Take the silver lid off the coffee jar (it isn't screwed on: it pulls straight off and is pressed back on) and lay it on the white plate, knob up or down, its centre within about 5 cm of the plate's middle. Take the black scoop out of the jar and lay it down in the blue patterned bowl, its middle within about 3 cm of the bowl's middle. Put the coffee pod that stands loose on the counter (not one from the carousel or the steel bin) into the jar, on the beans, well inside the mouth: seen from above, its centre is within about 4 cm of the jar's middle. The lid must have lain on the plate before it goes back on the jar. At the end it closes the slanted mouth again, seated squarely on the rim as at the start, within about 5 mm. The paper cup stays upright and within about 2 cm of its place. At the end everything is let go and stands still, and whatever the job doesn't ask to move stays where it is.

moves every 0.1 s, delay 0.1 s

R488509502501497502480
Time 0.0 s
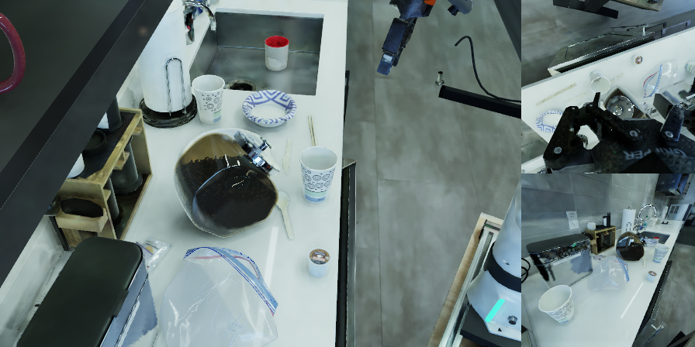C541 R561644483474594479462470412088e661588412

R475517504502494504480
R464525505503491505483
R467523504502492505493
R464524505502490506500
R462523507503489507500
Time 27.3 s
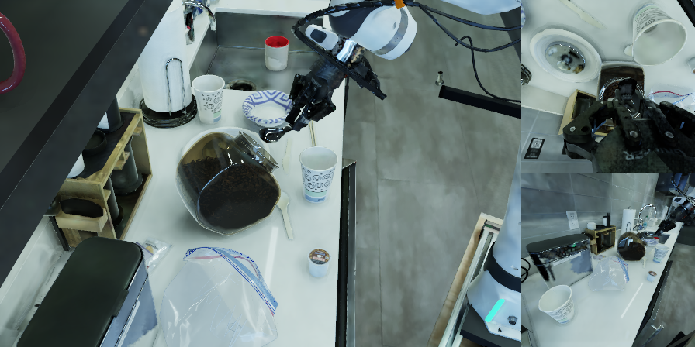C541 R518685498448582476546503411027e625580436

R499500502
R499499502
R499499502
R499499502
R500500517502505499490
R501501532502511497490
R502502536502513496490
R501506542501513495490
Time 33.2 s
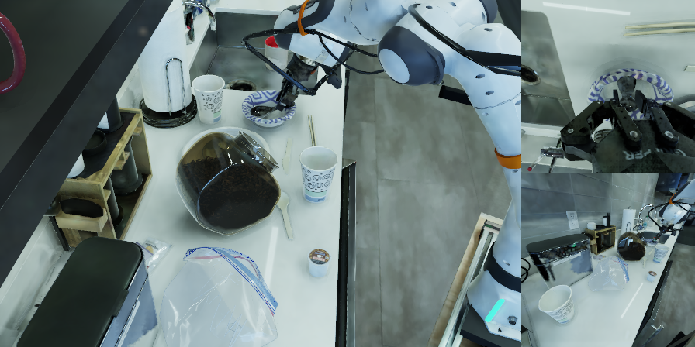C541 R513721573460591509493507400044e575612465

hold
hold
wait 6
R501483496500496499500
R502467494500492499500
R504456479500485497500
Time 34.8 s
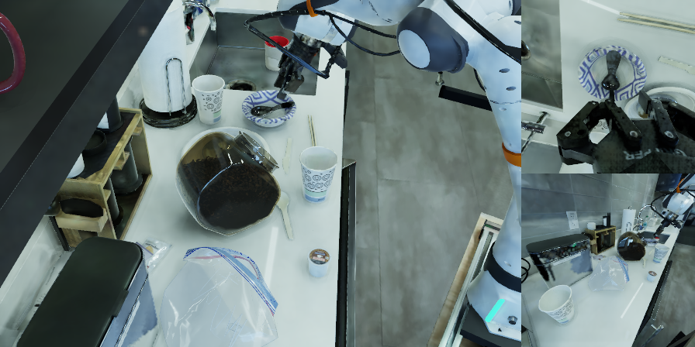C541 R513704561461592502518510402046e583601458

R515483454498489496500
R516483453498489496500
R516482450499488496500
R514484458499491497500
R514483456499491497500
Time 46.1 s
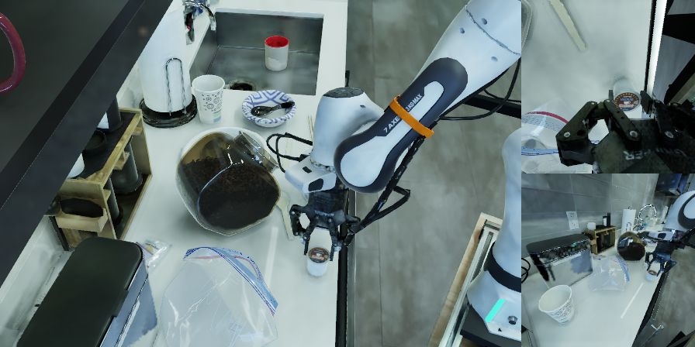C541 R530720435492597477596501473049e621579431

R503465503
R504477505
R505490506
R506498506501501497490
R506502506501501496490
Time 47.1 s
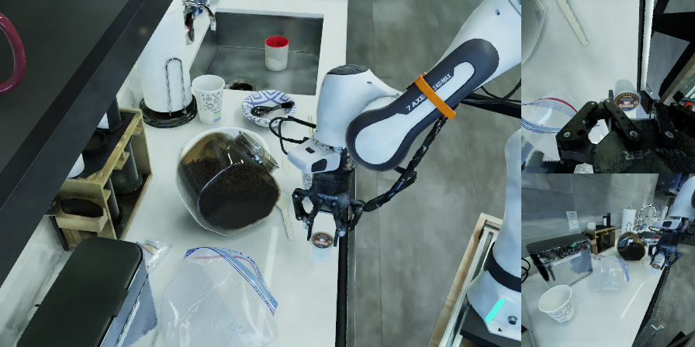C541 R531711436493597476596500471049e631579431

R498500501
R498501501
hold
hold
hold
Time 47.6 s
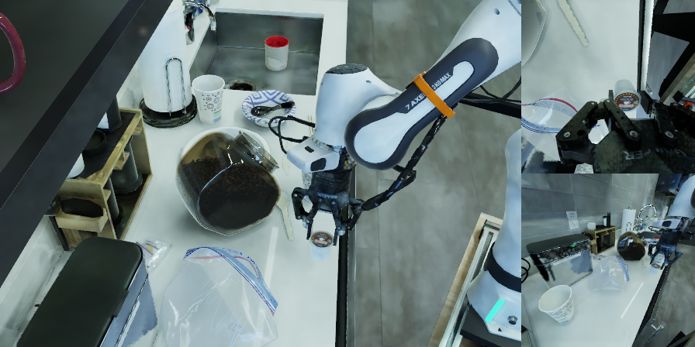C541 R531711436493597476596500471049e631579431

hold
hold
hold
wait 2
R499490509498507503490
R499482519495514505490
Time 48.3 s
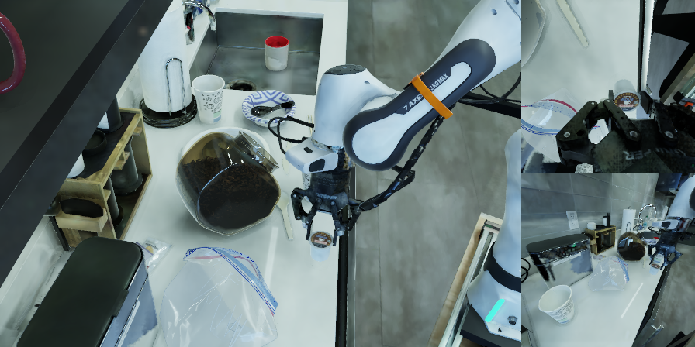C541 R531711436493597477596499471049e631579431

R497476531493518506490
R496472538492519507490
R496471541491518507490
R498478527493513506490
R495479526493512505490
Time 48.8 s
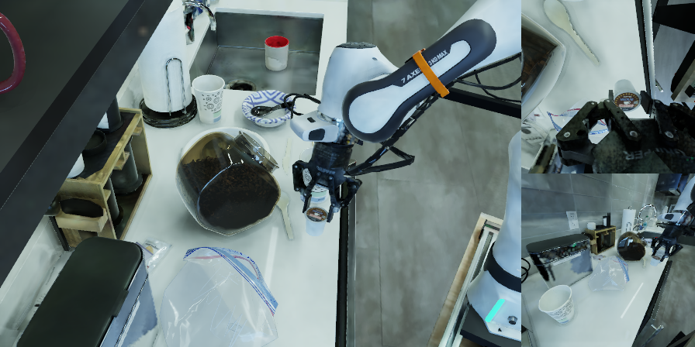C541 R529704451483595474587503451049e634580432

R492480527493511505490
R489479533493512505490
R491483527494509504490
R488483530494509504490
R485485531494509504490
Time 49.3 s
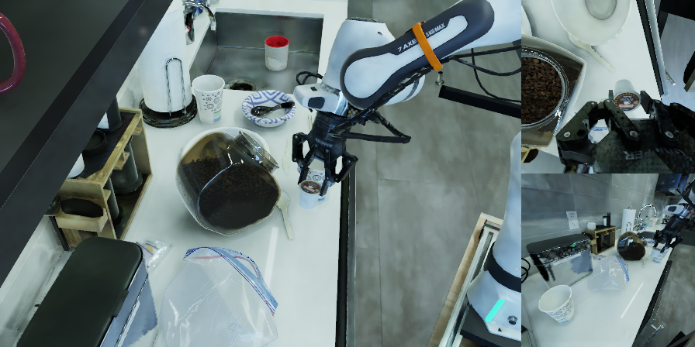C541 R526697462475593472580504440049e636580433

R481484536494510504490
R484488530495508503490
R482489531495508503490
R479488532495509504490
R475486536494510504490
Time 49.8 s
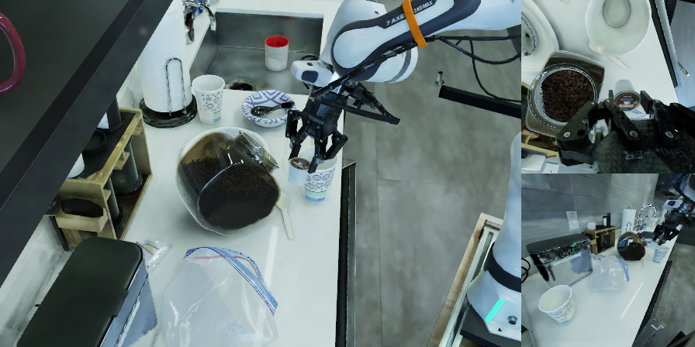C541 R520691474468590472571504430049e632580435

R479489530495508504490
R475490530495509504490
R471490529494511505490
R468490530494513505490
R466497524492515507490
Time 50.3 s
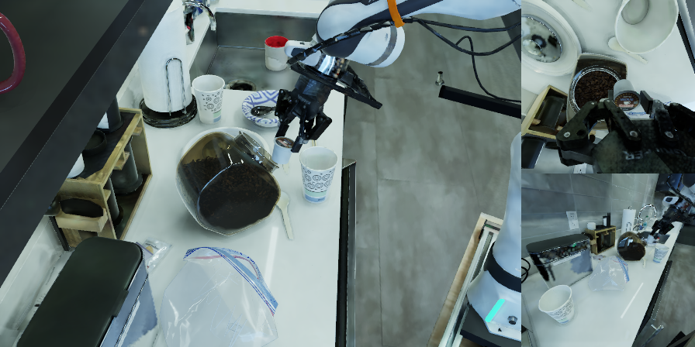C541 R512686485459587472560503420049e624580436

R465505517491516508490
R466516505491512510490
R469522499493507511490
R473524497496503510490
R478522498498501509490
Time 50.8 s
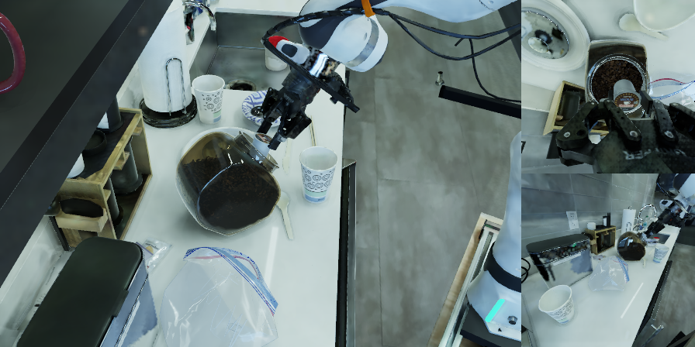C541 R501690485446578468548497412049e614581437

R482518500500501507490
R485513501500501506490
R488510502501501505490
R489508501501500505490
R490507501501500504490
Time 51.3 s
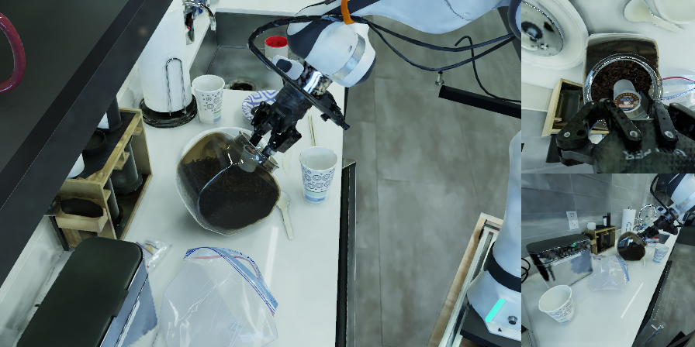C541 R496695484442574467548498412049e606582437

R491507500501500504490
R491507499500500504490
R492506499500500503490
R494504500
R495502501
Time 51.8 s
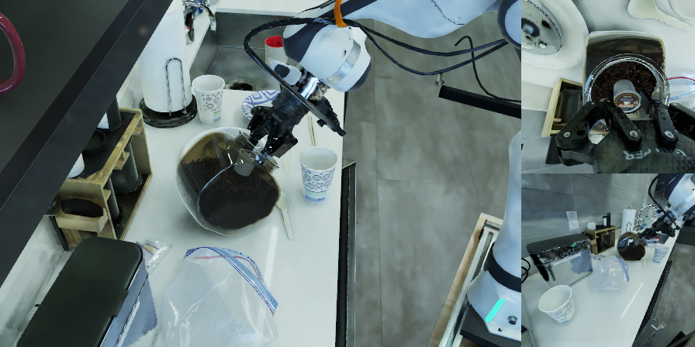C541 R494697484440573466547498412049e603583437

R496500501
R497500501
R498500501
hold
hold
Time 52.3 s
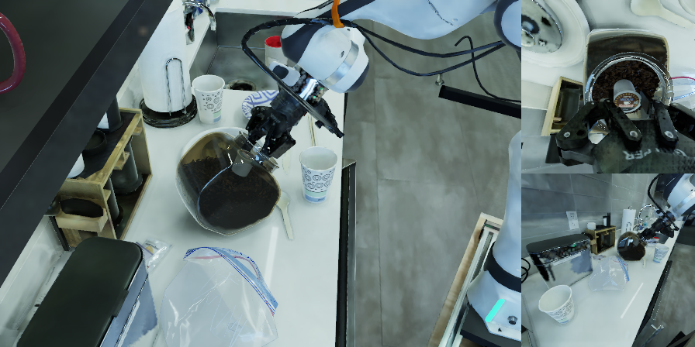C541 R493697484439572466548499412049e602584437

hold
hold
hold
hold
hold
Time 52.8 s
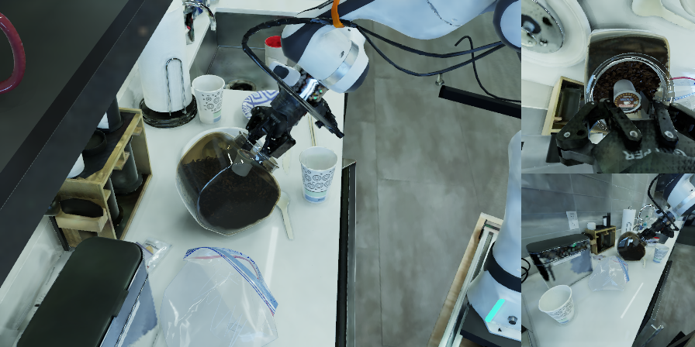C541 R493697484439572467548500412049e602584437

hold
R500500499500500500514
R500500499500500500508
R500500500500500500508
hold
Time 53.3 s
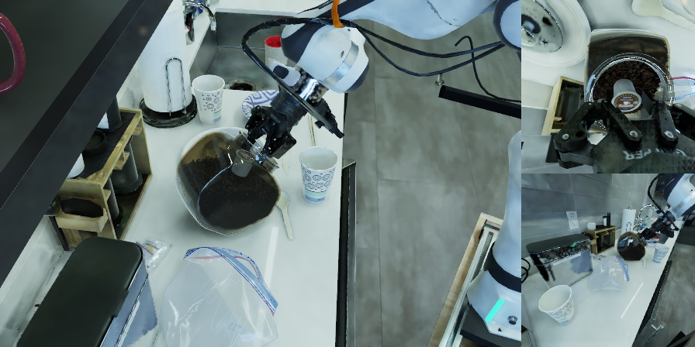C541 R493697484439572466548500412056e602584437

hold
hold
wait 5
R511490506502500498500
R521480512503500495500
R530469517507500488500
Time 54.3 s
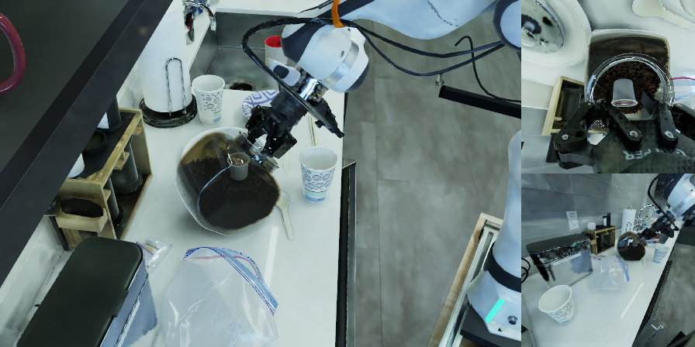C541 R495697485441573467549500413056e604583437

R534459518509501484500
R524459525509501485500
R512464533508502488500
R505475541507501489500
R497491544506501487500
